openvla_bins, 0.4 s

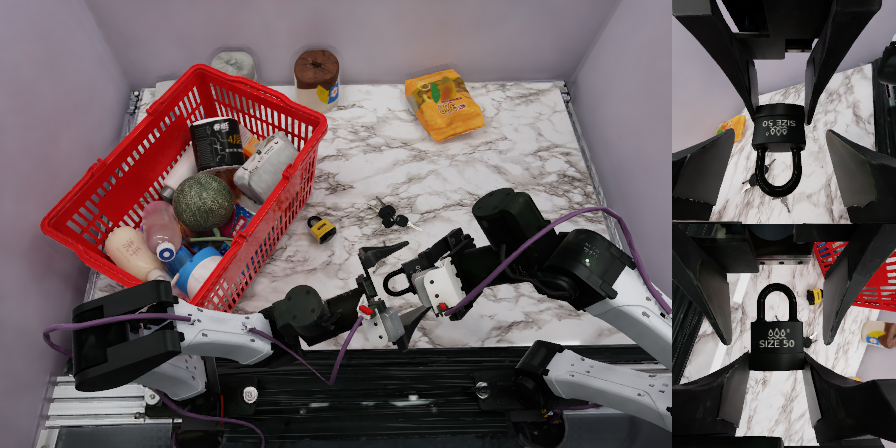R 151 76 774, -71 24 66, -38 -92 -8, 57. L 127 88 775, 93 -37 -1, 37 93 8, 104. Camera 938, 0 -49 -87

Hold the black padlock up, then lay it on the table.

128 128 128 128 128 128 40 128 128 128 128 129 128 255
